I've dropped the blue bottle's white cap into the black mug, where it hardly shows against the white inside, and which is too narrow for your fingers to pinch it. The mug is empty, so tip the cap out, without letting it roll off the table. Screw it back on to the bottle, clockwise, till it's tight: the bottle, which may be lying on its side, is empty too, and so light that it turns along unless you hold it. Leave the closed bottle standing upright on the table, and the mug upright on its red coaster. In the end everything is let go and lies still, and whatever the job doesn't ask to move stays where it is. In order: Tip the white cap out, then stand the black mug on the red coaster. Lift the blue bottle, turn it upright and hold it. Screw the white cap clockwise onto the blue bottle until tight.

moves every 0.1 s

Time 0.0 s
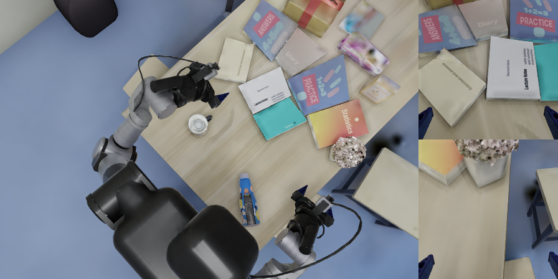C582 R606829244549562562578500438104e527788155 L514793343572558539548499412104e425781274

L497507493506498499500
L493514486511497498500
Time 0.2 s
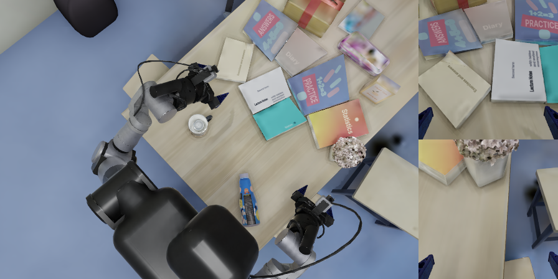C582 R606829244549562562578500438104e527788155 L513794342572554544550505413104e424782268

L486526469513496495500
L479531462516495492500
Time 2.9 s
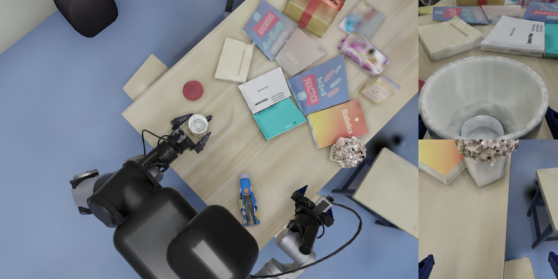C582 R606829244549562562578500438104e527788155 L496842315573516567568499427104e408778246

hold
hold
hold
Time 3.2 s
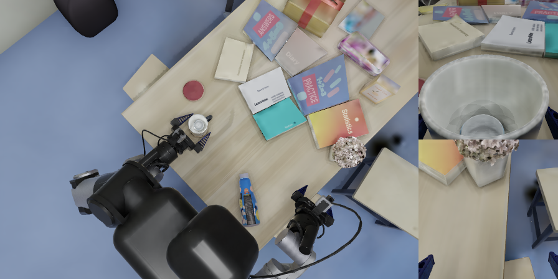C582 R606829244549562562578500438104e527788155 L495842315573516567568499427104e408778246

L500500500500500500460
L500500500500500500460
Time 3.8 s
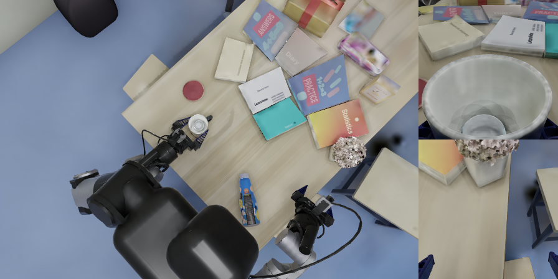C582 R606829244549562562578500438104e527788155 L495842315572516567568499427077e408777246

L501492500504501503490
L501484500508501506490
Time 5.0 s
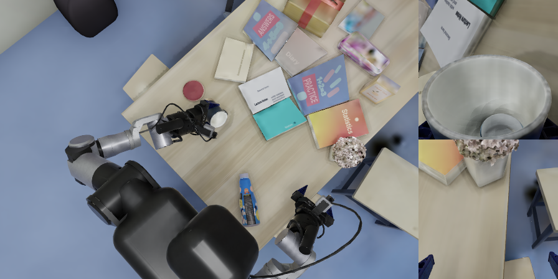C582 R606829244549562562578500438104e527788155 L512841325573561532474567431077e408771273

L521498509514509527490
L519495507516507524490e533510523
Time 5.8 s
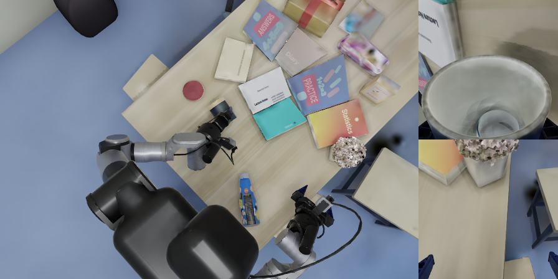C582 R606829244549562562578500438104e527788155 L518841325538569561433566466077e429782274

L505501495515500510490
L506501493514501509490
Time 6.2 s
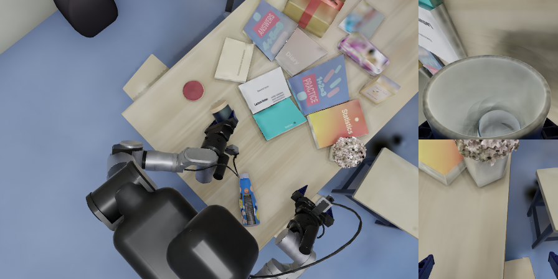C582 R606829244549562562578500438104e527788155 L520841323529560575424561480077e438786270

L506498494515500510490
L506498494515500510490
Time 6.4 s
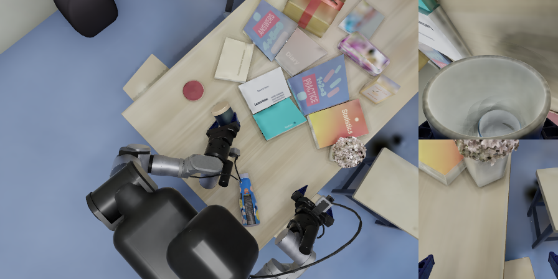C582 R606829244549562562578500438104e527788155 L521841322524553581419557487077e443788268

L504500495512500508490e523502499
L504500497510500507490e520500502
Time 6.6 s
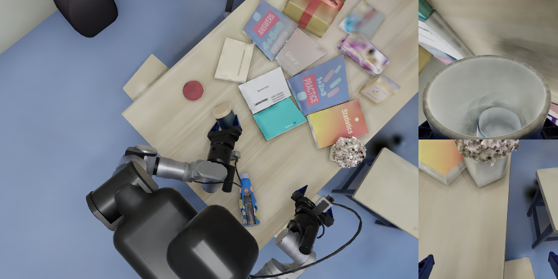C582 R606829244549562562578500438104e527788155 L522842320521548585416553491077e447788267

L503498500506501504490
L502498500
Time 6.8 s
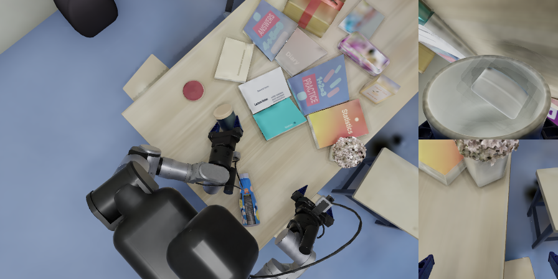C582 R606829244549562562578500438104e527788155 L522842320520547586414551493077e449788267

L500497502
L501498501
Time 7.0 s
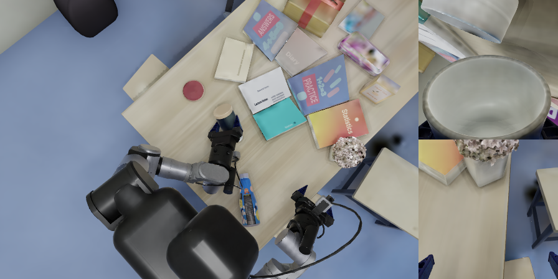C582 R606829244549562562578500438104e527788155 L522842320521546586414551493077e449788267

L501498501
L501498501
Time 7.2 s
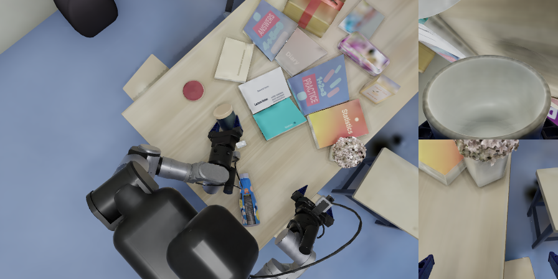C582 R606829244549562562578500438104e527788155 L522842320521546586414551493077e449788267

hold
hold
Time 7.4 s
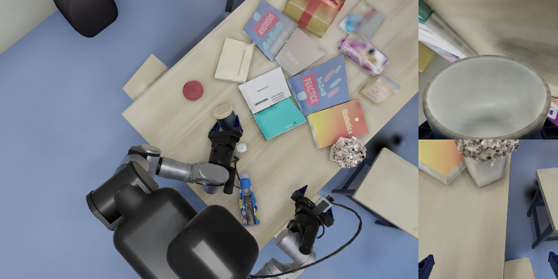C582 R606829244549562562578500438104e527788155 L522841320521546586415551493077e449788267

hold
hold
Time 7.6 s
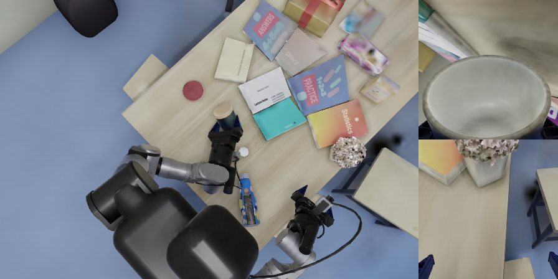C582 R606829244549562562578500438104e527788155 L522841320521546586415552493077e449788267

hold
hold
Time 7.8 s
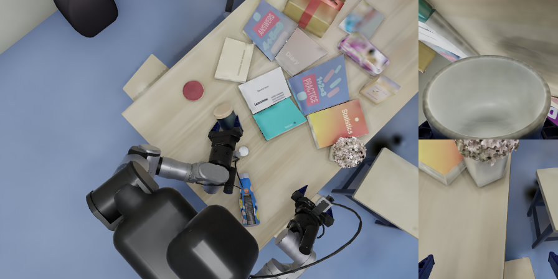C582 R606829244549562562578500438104e527788155 L522841320521546586415552493077e449788267

hold
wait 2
R493500500495496500500 L493498504500498490490
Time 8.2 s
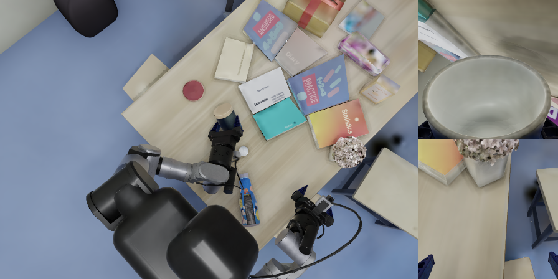C582 R605829244548563561579499439104e528788155 L522841321522545586417555493077e448788268

R485501499490493500500 L487497508500496481490
R476499499486489501500 L476496514498495471490
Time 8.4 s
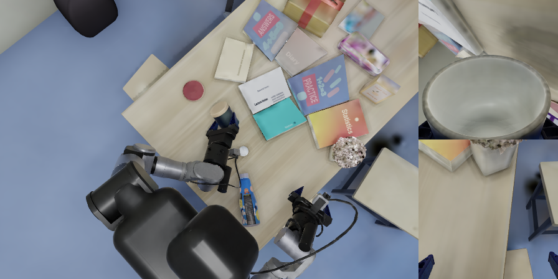C582 R601830243544569558583495444104e530788155 L519839323527541587428569490077e442787268

R468499498482486503500e537494491 L472492518495495461490
R465497498482483504500e544492492 L467489522491494460490
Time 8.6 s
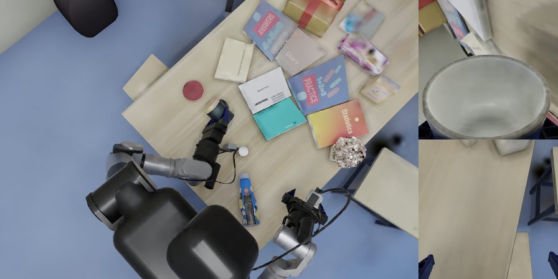C582 R594830242536578552588490454104e537787154 L513837328535535587454587484077e433785270

R464497498483481504500 L470488522489495461490
R463497498484483505500 L473485524487495461490
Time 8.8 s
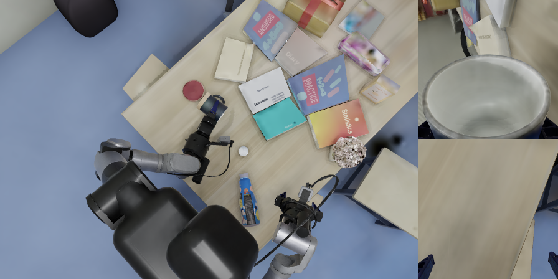C582 R586830240526585545594489467104e544786155 L508834332542530585483595475077e424781272

R463497498484483505500 L473487524484495462490
R464497498484484504492 L475486524483495464490
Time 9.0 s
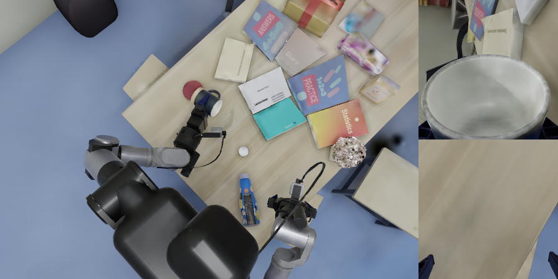C582 R578829239518591537597489480102e548785160 L503831337548528584512592463077e416777274

R465497498485486503492e528492522 L476487524482494465490
R466497499486488504491e532488520 L478488525482492465490
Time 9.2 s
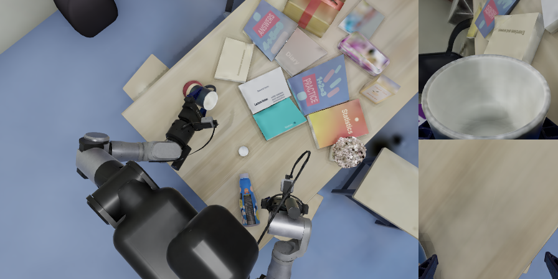C582 R570829239512595529599491491096e554784164 L498828342551525582538579452077e411772275

R472498496486489502495 L479490525481492465490
R468497497485490502494 L481496524481490465490
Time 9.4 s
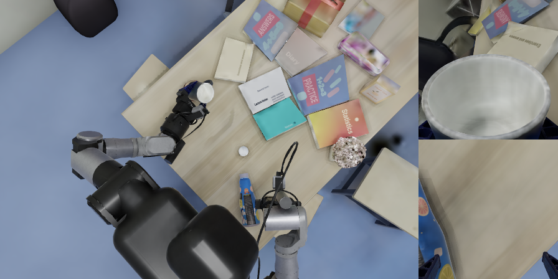C582 R563829238507598519600494498092e564778169 L495826347553522582561558445077e408770275

R465497494482489502500e557454541 L480501524481487466490
R465495495482488502500 L484511520483486466490
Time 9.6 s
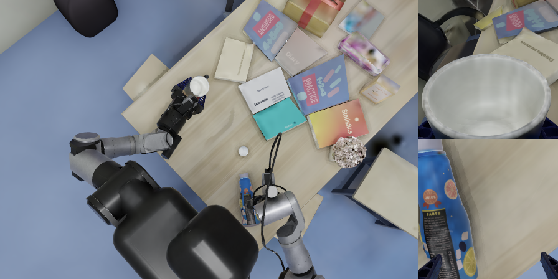C582 R554828236503600506600496507089e574769179 L492826352550520584578531446077e408771273

R465495495483490501500 L485518519485484466490
R471496497486494501500e506475545 L489526511490488478490
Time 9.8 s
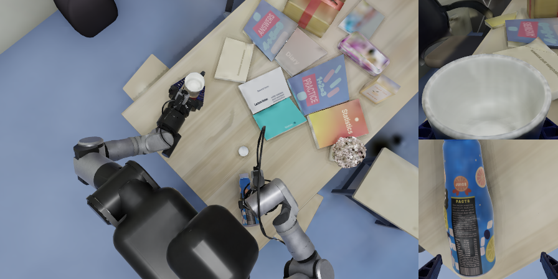C582 R547827235501600495599499513089e576764189 L489830355546517587588507452077e411774271

R480497499490496500500e501481535 L492526507496493489490
R492498500495498499500 L495517503498496495490
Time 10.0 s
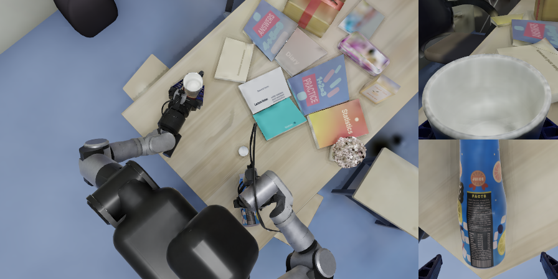C582 R544826235502599489599500515089e577761194 L488835356544516588590500456077e414777270

R498500501 L496507502
L498501501
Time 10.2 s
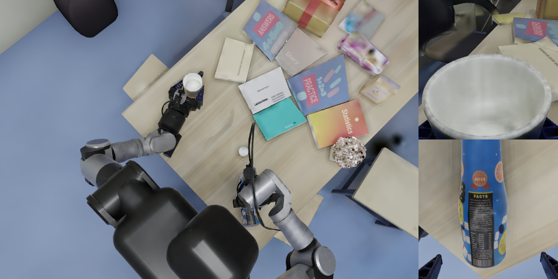C582 R543826235502599488599500515089e576760196 L488835356543516589590500456077e415777270

L498501500
L498501500
L498501500
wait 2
R498512498500500500495 L499504500
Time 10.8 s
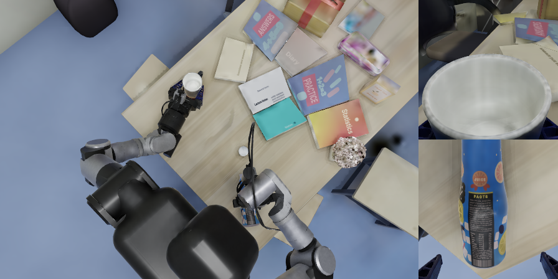C582 R543827235503599488599499516088e576760195 L488836356543516589590499457077e415777270

R497524497500501500494 L499508500
R496537493499502501491 L501510500
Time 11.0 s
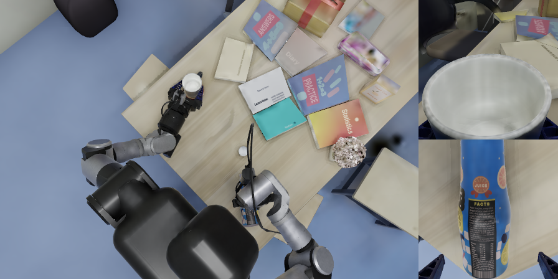C582 R543833235502599488599499515083e575762194 L487838356543516589590499457077e416778270

R495544493500502501493e499503496 L501510500
R497543491e500501499 L501508500
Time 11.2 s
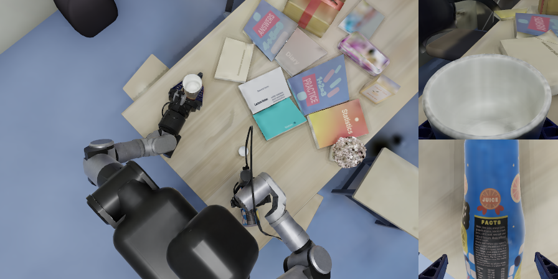C582 R541842234501599489599501514079e575763193 L487840356543516589590499457077e417779270

R503539492 L500506501
R503527495 L501504501
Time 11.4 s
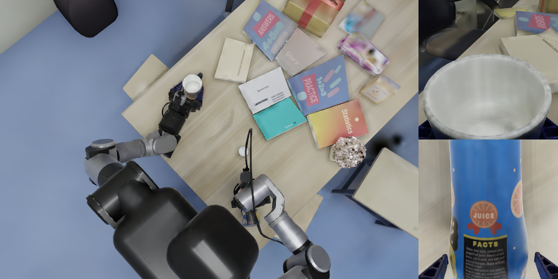C582 R542849232502599489599500514079e574764193 L487841356543516589590499457077e418779270

R499517495 L501503500
R500508499
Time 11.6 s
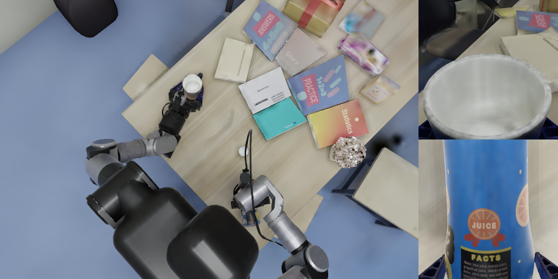C582 R542852232502599488599500514079e574765193 L487841356542516589590500457077e418779271

R500503498
hold
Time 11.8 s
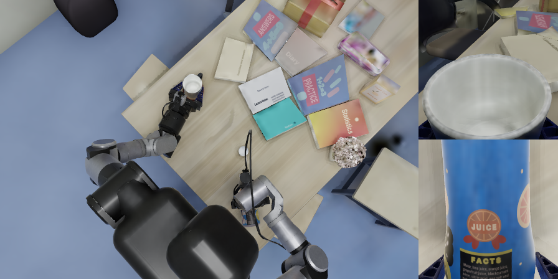C582 R542852232502599488599500514079e573765193 L487841356542516589590500457077e419779271

hold
R499501499500500500495 L501501500500501500527
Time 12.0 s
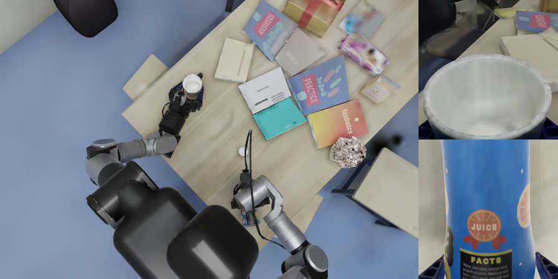C582 R542852232502599488599500514078e573765192 L488841356543516589590499457079e419779271

R499501499500500500495 L501500500500501500527
R500500500500500500495 L500501500500500501522
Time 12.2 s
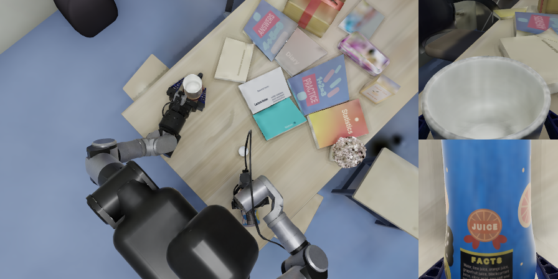C582 R542852232502599488599500514074e573765192 L488841357543516589590500457100e419779271

R500500500500500500495 L499501499500500501505
R500500500500500500495
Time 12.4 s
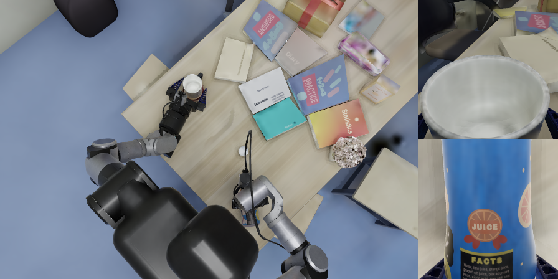C582 R542852232502599488599500514071e573765192 L488841356543516589590500457102e419779271

R500500500500500500495
R500500500500500500495
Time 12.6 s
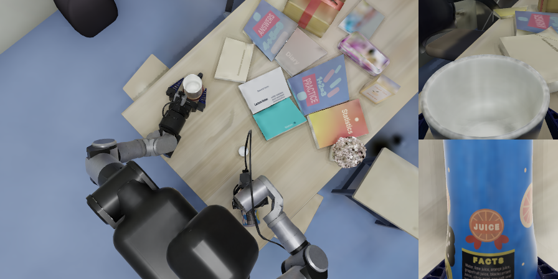C582 R542852232502599488599500514068e573765192 L488841356543516589590500457102e419779271

R500500500500500500495
R500500500500500500495
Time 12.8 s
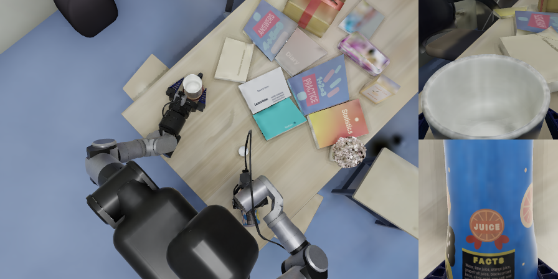C582 R542852232502599488599500514066e573765192 L488841356543516589590500457102e419779271

R500500500500500500495
R500500500500500500495
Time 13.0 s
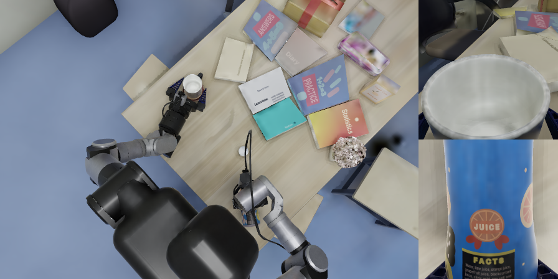C582 R542852232502599488599500514064e573765192 L488841356543516589590500457102e419779271

R500500500500500500495
R500500500500500500495
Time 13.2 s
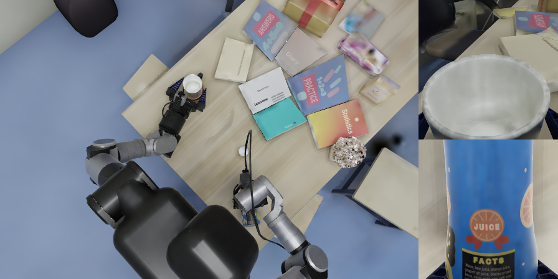C582 R542852232502599488599500514063e573765192 L488841356543516589590500457102e419779271

R500500500500500500507
hold
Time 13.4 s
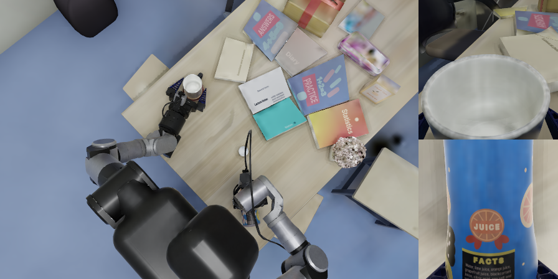C582 R542852232502599488599500514063e574765192 L488841356543516589590500457102e418779271

R500488502503501501500 L494498489499500499500
R499476504507502502500 L489495477498499499500
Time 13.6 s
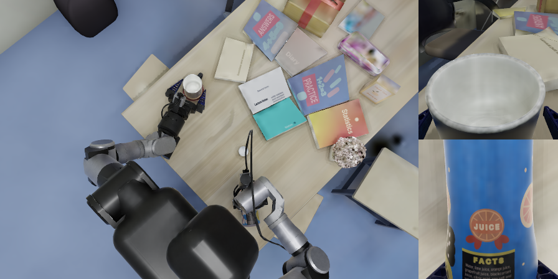C582 R542849232501600491599500512063e575764190 L486841353543516589590499457102e416778269

R501470508516501505500 L488495462488498496500
R501469510523499507500 L491494452478497492500
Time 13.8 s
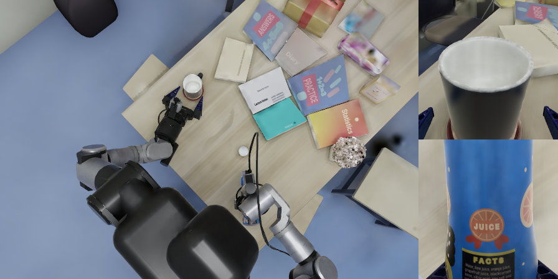C582 R542843234496600505599503512063e580762183 L484840345542526587591491459102e409776265

R502473509526497508500 L504495453474500493500
R500478510527496508500 L517497457473503494500
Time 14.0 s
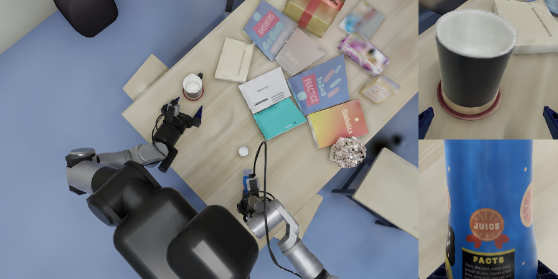C582 R543838237490596525599506516063e584758170 L485841335543541580590479462102e403771263

R501483507526496507500 L526496461474504496495
R500486506525496507500 L531498461475504499495
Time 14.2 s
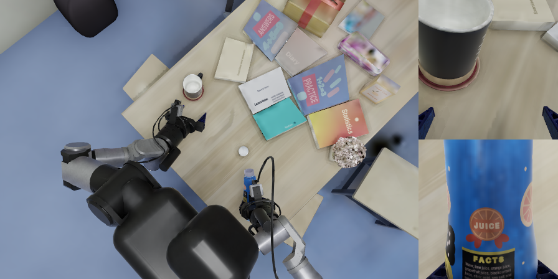C582 R543834239484589543597508521063e585755157 L490841327546555569589470465100e401767268

R501491505525496506500 L537497463477504501495
R502494505526496505500 L540497464478504504495
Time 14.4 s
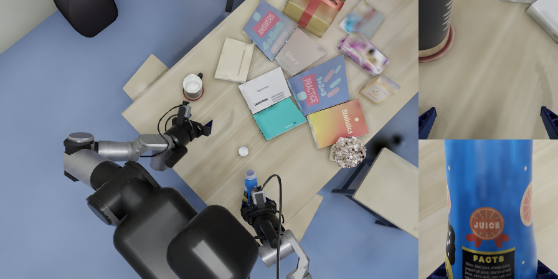C582 R543832242478577559596507526063e583752146 L497842319546568557589466469096e404766275

R503498502526497505500 L542496466480503507495
R504501501526498505500 L544495468481502508495
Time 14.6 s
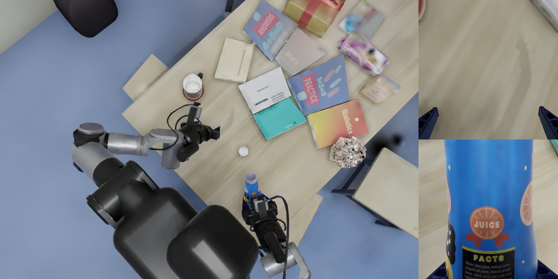C582 R543830243473562573595506530063e580751139 L505841311542579545591467473093e412769283

R503506501525499504500 L545495470481500510495
R504509500525500503500 L544494472482498512495
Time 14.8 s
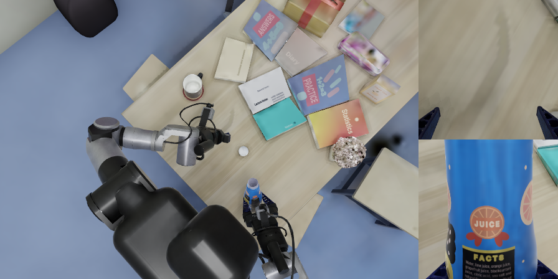C582 R543831244470546584595502532063e576754135 L514841304535588533593471478090e425773287

R503511502525501505500 L545494474483496513495
R504513504525502506500 L544494476484495515495
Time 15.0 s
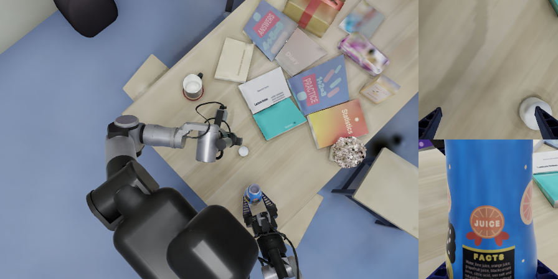C582 R543832245469526591595500532063e571761135 L522840298524595522597479485086e441776289

R504516505518503505500 L543493477484493516495
R504520505512503504500 L542494476484492516495
